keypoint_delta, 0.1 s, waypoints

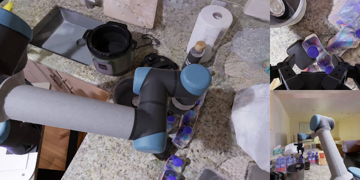R 153 659 225, 0 100 1, 97 0 24, 80. Camera 878, 0 89 45, 100 0 0

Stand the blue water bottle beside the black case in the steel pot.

R499518499530499506471499494
